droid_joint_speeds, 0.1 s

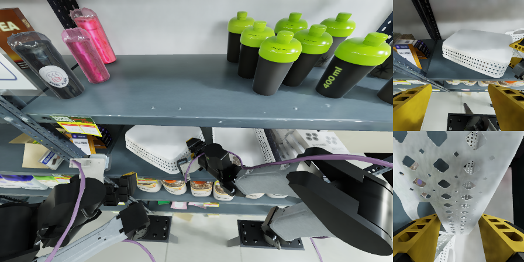R joints 50 87 25 44 7 -88, 274 64 122, 70 65 -30, 23 20 95, 58. L joints -54 10 51 -92 -44 -38, 108 276 220, 83 4 -56, 2 -100 -4, 93. Camera -56 12 625, 65 5 -76, 5 -100 -2

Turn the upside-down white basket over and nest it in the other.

[-0.01, 0.00, -0.01, 0.09, -0.01, 0.00, 0.81, 0.00, 0.00, 0.00, 0.00, 0.00, 0.00, 0.00]
